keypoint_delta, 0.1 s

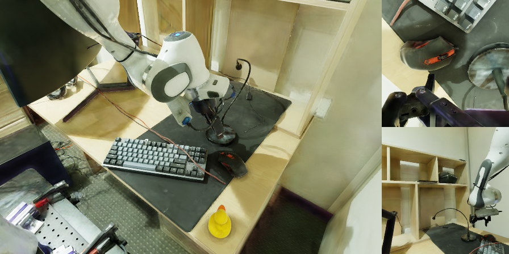R 87 510 570, 34 94 6, -34 6 94, 88. Camera 630, 1 66 75, 100 -1 0

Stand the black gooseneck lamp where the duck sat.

R501499539493497492529494492
